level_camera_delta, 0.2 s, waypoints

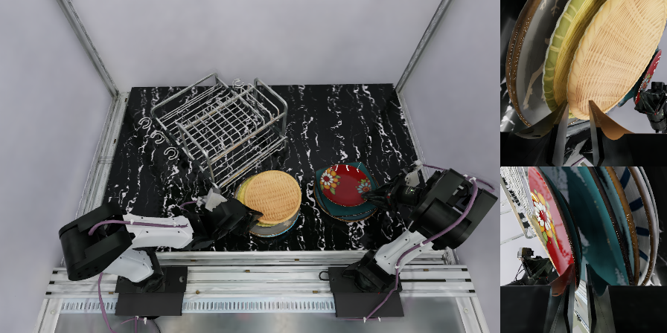R 354 880 407, -66 56 50, 43 83 -35, 7. L 7 897 347, 48 66 58, 42 -75 51, 21. Camera 963, -1 86 50, 100 1 0

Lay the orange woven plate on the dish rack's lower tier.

R499484503505502504493 L495504503500498503499
